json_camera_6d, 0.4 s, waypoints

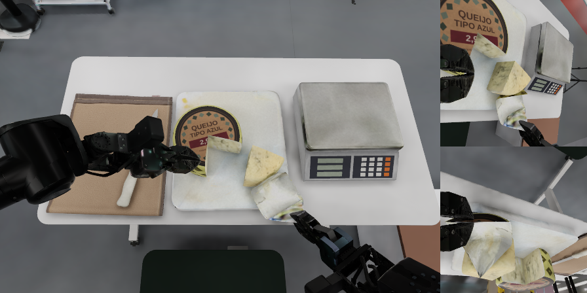R 199 186 772, -47 -35 81, -23 -84 -49, 2. L -61 36 717, 72 10 69, 22 91 -36, 0. Camera 866, 1 -37 -93
{"right": {"position": [0.199, 0.186, 0.772], "rotation": [-0.850, 0.421, -0.317, -0.231, -0.838, -0.494], "gripper": 0.002}, "left": {"position": [-0.061, 0.036, 0.717], "rotation": [0.662, -0.409, -0.628, 0.217, 0.907, -0.362], "gripper": 0.000}}

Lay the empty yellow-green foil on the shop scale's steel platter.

{"right": {"position": [0.247, 0.173, 0.737], "rotation": [-0.848, 0.426, -0.315, -0.239, -0.838, -0.490], "gripper": 0.000}, "left": {"position": [-0.061, 0.037, 0.717], "rotation": [0.662, -0.410, -0.627, 0.218, 0.906, -0.363], "gripper": 0.000}}
